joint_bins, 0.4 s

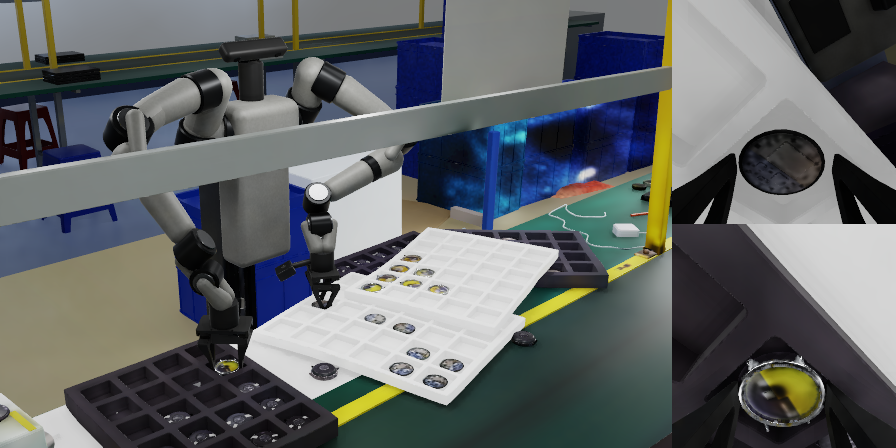R joints -63 69 -87 -88 -29 -24 -43, 388 -351 45, 0 1 -100, 72 69 0, 52. L joints -56 28 -100 -122 -16 62 -50, 282 0 26, 0 1 -100, -86 52 1, 60. Torso joints 669. Base. Camera 1524 -1108 833, -69 64 -34, 68 73 0

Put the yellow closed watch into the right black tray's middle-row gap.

128 128 128 129 128 128 128 132 128 128 128 128 128 127 128 171 128 128 128 128
